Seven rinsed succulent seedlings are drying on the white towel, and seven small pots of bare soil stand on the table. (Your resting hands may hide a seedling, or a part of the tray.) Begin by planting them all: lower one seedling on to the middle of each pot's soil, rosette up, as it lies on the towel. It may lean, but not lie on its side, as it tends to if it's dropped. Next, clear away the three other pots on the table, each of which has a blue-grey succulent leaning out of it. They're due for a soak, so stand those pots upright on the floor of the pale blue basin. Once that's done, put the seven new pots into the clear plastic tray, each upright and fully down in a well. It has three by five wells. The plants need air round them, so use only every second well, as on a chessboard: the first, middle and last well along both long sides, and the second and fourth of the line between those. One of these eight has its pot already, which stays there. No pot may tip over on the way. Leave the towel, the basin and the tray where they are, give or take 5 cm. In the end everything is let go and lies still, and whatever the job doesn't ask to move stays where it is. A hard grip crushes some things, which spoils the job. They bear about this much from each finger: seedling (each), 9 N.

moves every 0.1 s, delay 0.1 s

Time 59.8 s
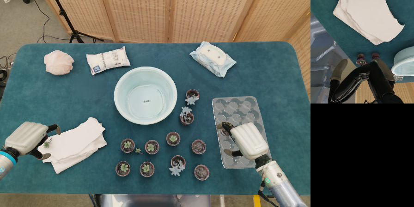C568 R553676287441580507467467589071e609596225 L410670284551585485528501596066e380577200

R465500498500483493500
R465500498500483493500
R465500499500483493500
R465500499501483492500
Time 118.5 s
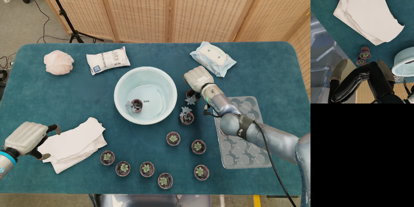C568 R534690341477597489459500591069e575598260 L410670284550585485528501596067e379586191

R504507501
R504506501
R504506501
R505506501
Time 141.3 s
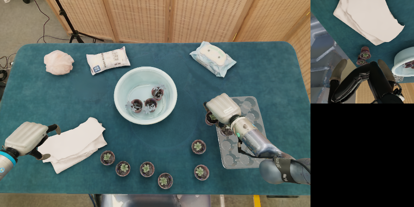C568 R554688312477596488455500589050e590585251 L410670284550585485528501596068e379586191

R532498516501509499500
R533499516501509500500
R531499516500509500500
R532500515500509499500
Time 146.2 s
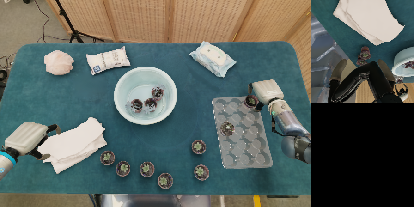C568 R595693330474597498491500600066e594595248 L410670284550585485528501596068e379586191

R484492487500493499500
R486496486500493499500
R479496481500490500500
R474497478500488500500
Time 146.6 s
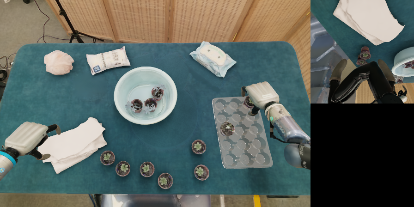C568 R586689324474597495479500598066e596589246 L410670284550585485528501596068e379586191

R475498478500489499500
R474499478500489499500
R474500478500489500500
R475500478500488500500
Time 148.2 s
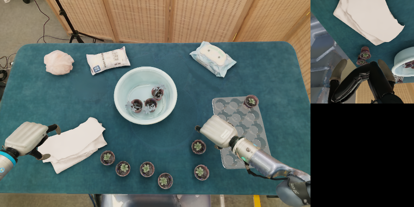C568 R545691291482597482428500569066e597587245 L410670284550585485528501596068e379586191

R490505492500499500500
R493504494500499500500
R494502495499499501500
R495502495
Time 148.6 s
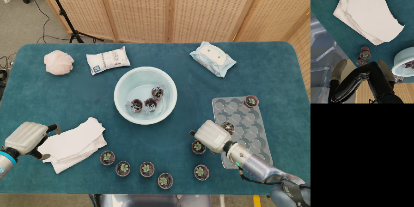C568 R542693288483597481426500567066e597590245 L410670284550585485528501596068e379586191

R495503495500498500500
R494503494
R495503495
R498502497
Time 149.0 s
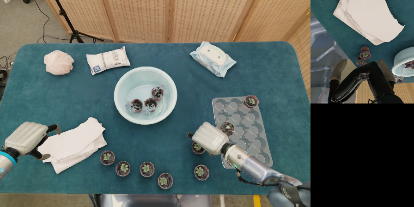C568 R539693286483597481425500566066e596591246 L410670284550585485528501596068e379586191

hold
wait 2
R500507500
R500515500
R500519499
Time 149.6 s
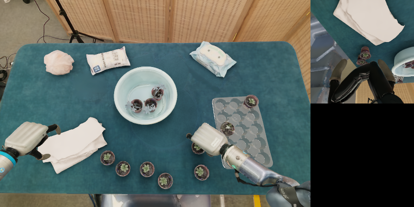C568 R539696286483597481425500566066e596593246 L410670284550585485528501596068e379586191

R500519499
R500514499
R499509499
R499504500500499500468
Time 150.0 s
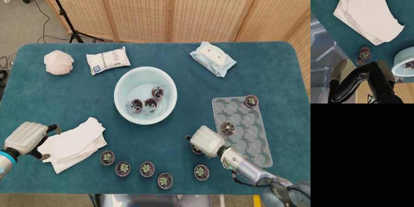C568 R539702285483597481425500566066e595599246 L410670284550585485528501596068e379586191

R500502500500499500468
R501501500500499499489
R500500500500500499495
R500501500500500500495
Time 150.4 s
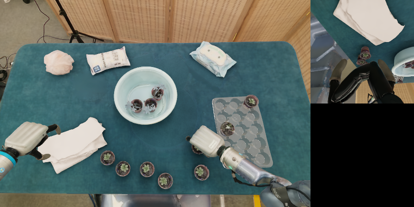C568 R539703285483597481425500566050e595600246 L410670284550585485528501596068e379586191

R500501500500500500495
R500496500500499499505
R500492499
R505479503
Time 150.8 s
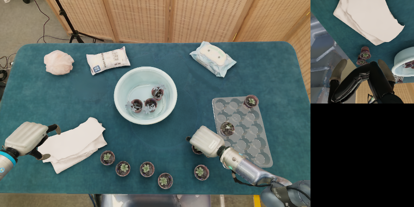C568 R539702285483597480424501566050e595598246 L410670284550585485528501596068e379586191

R510468505501501501500
R521469509501504500500
R528475510501505500500
R533483511501506499500
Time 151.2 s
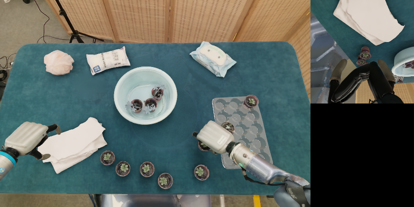C568 R545691287482596481427500568050e598588244 L410670284550585485528501596068e379586191

R534489511501506499500
R533491511500505500500
R534493511501505499500
R535495511501505499500
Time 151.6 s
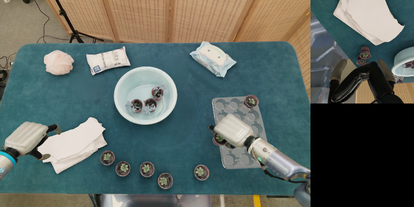C568 R560686292480596482434500575050e600582241 L410670284550585485528501596068e379586191

R533496510500506500500
R533496511501505499500
R533497511501505499500
R533498510501505499500
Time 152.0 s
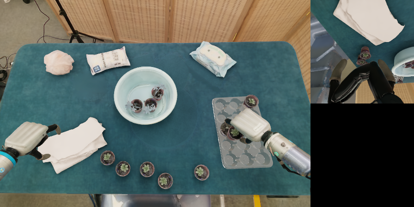C568 R572685296479596484440500580050e601581239 L410670284550585485528501596068e379586191

R532500510501506500500
R533501510501506500500
R531502509500505499500
R527504508500504499500
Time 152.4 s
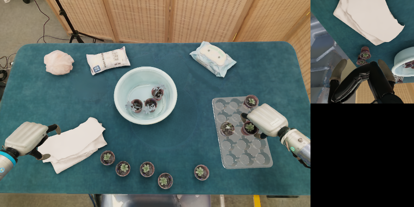C568 R586685300478596486447500585050e602583238 L410670284550585485528500596069e379586191

R522505507501503500500
R518505505500502500500
R510503503
R506505502501501500500
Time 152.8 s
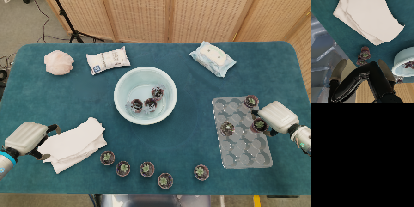C568 R595687303478597487451501587050e603586238 L410670284550585485528500596069e379586191

R505508502
R505508502
R503505503
R503505501
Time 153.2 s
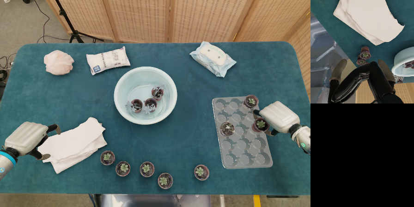C568 R598690304477597488452500588050e603590238 L410670284550585485528500596069e379586191

R504505501
R504506501
R503505501
R501502500
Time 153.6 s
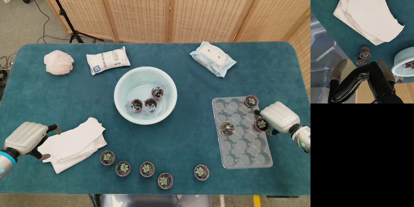C568 R599692304477597488452500588050e603593238 L410670284550585485528500596069e379586191

hold
hold
hold
R500507499
R500515499
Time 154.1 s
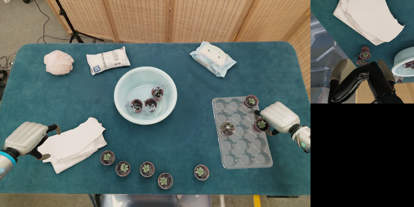C568 R600693304477597488452500587050e603595238 L410670284550585485528500596069e379586191

R499520499
R499520499
R499515499
R499509499
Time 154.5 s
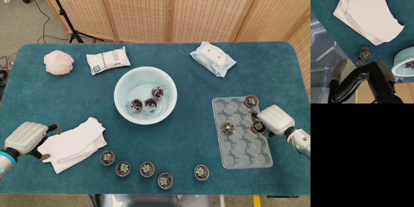C568 R600700304477597488452500588050e602602237 L410670284550585485528500596069e379586191

R500503501500500500530
R500501500500500500530
R500500500500500500514
R499500500500500500505
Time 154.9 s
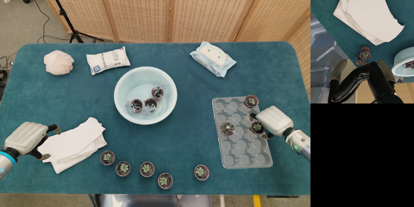C568 R600702304477597488452500588065e601604237 L410670284550585485528500596069e379586191

hold
hold
hold
R500496501
R500492500
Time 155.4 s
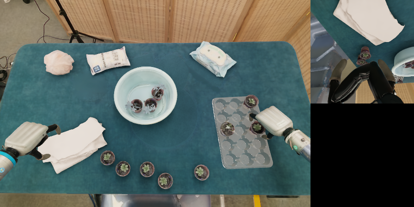C568 R600701304477597487452500588066e602601237 L410670284550585485528500596069e379586191

R494481497
R487473493
R479475489500497501500
R474483485499495502500
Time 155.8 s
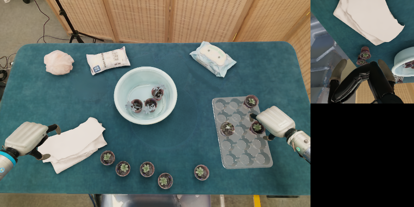C568 R596694301478597487451500587066e603594237 L410670284550585485528500596069e379586191

R483492490499497502500
R483494490500496501500
R476494484499494501500
R470494481499493502500
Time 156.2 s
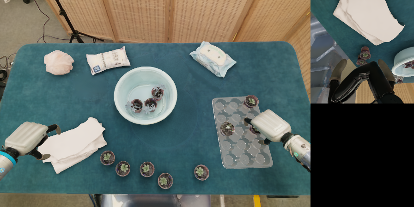C568 R588691295477596484445501584066e604587236 L410670284550585485528500596069e379586191

R472496482499493502500
R471497480498494502500
R472498481499494501500
R472499481499493502500
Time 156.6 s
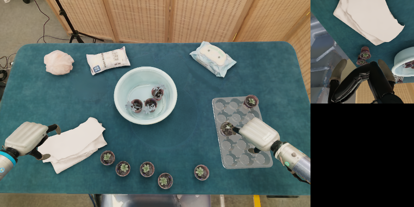C568 R576689287477595481438501578066e604584236 L410670284550585485528500596069e379586191

R472499481498493502500
R473499481499494501500
R472500481499494501500
R471501480498494502500
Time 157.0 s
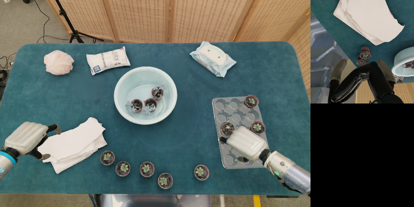C568 R564689279477595477430501572066e603583236 L410670284550585485528500596069e379586191

R472500482498493502500
R471501481498493502500
R472503480499493502500
R474503481499494502500
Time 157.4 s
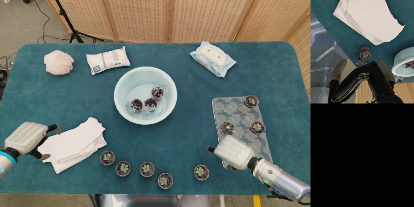C568 R553689271478594473424500565066e603584237 L410670284550585485528500596069e379586191

R483502488499497501500
R487504491499498501500
R487505493
R487505492
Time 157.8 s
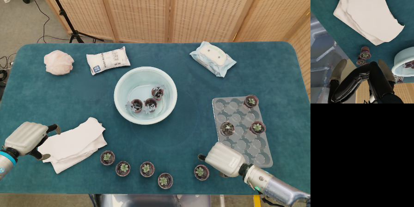C568 R546691266478593471420500561066e603586238 L410670284550585485528500596069e379586191

R490504493499500501500
R492504494
R493503496500499500500
R493503496
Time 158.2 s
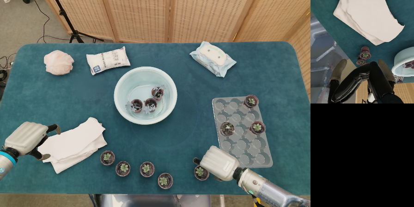C568 R543693264478593471420500560066e603589238 L410670284550585485528500596069e379586191

R493502496
R493502496
R495502497
R497501499
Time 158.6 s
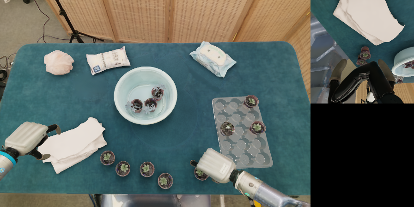C568 R540694262479593470419500559066e603591238 L410670284550585485528500596069e379586191

hold
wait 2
R498507500499499501500
R498514500
R499518501
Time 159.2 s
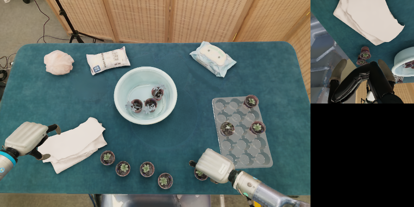C568 R540696262478593469419500559066e602593238 L410670284550585485528500596069e379586191

R499519499
R500514499
R500508499
R501504500500500500469
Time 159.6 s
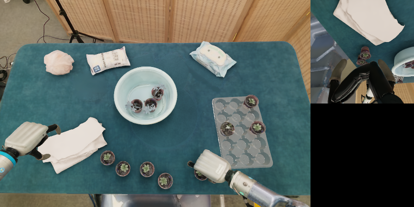C568 R539702262478593469419500559066e601599239 L410670284550585485528500596069e379586191

R501502499500500500469
R500500499500500500489
R500500499500500500494
R500500499500500500494
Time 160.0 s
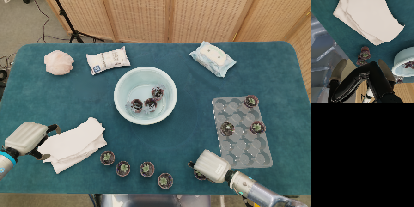C568 R539703262478593469419500559051e601599238 L410670284550585485528500596069e379586191

R501500500500500500494
R502490500500500500504
R503479500
R514473504501502500500
R526473507501505500500
R533480509501508499500
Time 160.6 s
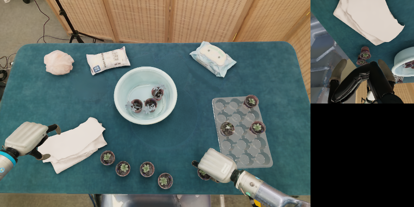C568 R543694263476592470421500561051e603592237 L410670284550585485528500596069e379586191

R534487508500510499500
R520494504500506500500
R521496505501506500500
R529495506500510500500
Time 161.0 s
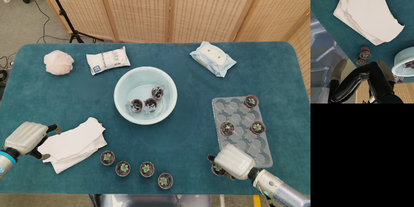C568 R554690265473592473428500570051e605585233 L410670284550585485528500596069e379586191

R536495508500511499500
R535496508501511499500
R536497508501511499500
R534498507500511500500
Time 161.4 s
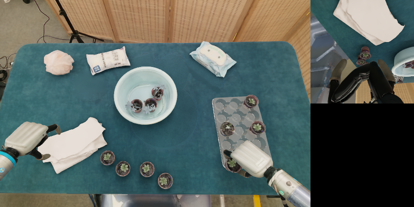C568 R567688268469592477440500580051e607583229 L410670284550585485528500596069e379586191

R535499509500511499500
R536499508500511499500
R535499508501510499500
R534501508501510499500
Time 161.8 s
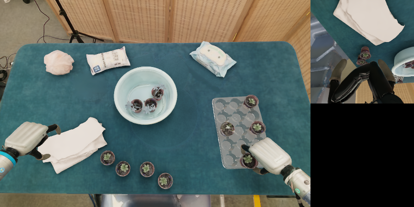C568 R581688271467592482453500588051e608582226 L410670284550585485528500596069e379586191

R531502507500509500500
R525502506500508500500
R520502505501506499500
R512501504500504500500
